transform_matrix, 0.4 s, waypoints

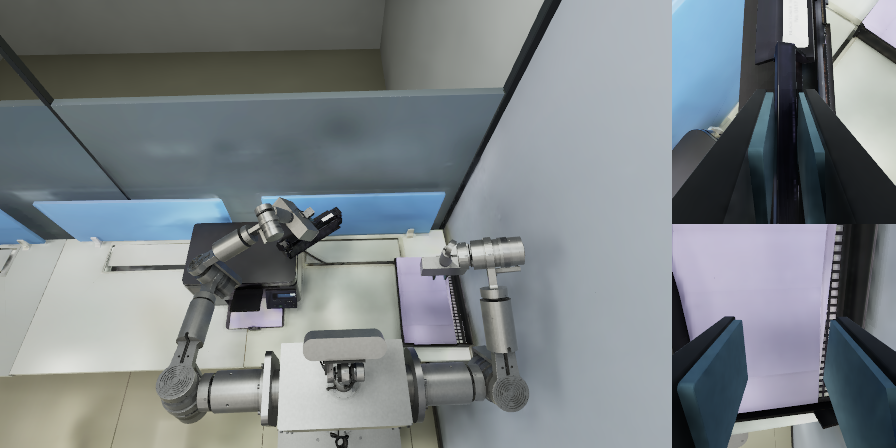R 410 -394 222, 9 -14 -99, -6 -99 14, 33. L 540 85 411, 35 -41 -84, -79 -61 -4, 9. Camera -103 21 1447, 53 -2 -85, -3 -100 0
right matrix: 0.994 -0.059 0.090 0.410 -0.046 -0.989 -0.143 -0.394 0.098 0.138 -0.986 0.222; gripper: 0.033
left matrix: 0.494 -0.794 0.354 0.540 -0.680 -0.607 -0.411 0.085 0.541 -0.038 -0.840 0.411; gripper: 0.009

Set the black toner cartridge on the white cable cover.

right matrix: 0.994 -0.061 0.091 0.410 -0.047 -0.988 -0.144 -0.394 0.099 0.138 -0.985 0.222; gripper: 0.034
left matrix: 0.466 -0.772 0.432 0.498 -0.649 -0.630 -0.426 -0.016 0.601 -0.082 -0.795 0.438; gripper: 0.000
